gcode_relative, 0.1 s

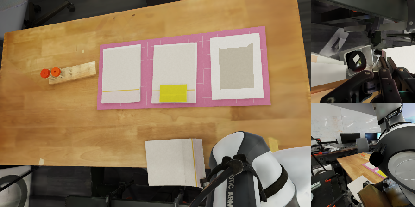R 290 -170 43, -26 62 -74, -10 75 66, 2. Camera 425 -196 706, 15 26 -95, 2 -96 -26

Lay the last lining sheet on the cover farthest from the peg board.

G91 G1 X0.4 Y0.1 Z0.1 A0.0 B0.0 C0.0 S0.0
